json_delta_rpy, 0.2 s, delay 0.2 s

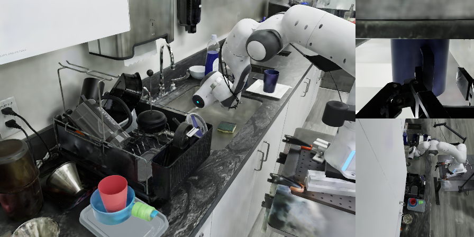R 556 -523 201, -15 -99 -1, 99 -15 2, 41. Camera 159 918 776, 39 -78 -49, -89 -45 1

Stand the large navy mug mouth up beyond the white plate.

{"arm": {"position": {"x": -0.3, "y": 4.1, "z": 0.9}, "grip": 0.48}}
